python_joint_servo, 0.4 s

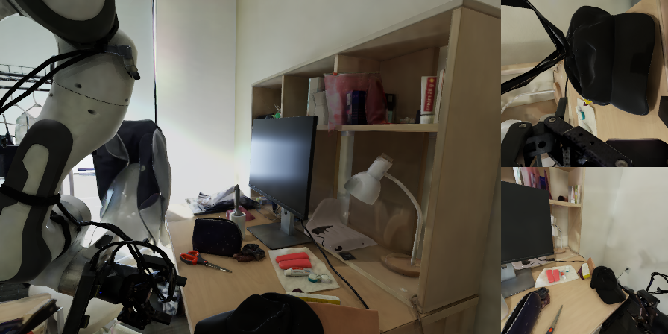R joints -30 28 49 -170 -133 88 86, 376 -5 102, 82 -46 -35, -30 19 -94, 88. Camera 229 -493 460, 54 83 -14, 84 -54 2
arm.servo_j([-0.523, 0.490, 0.849, -2.976, -2.320, 1.541, 1.494])
arm.gripper.move(0.088)

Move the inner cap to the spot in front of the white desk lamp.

arm.servo_j([-0.460, 0.568, 0.764, -2.963, -2.381, 1.449, 1.485])
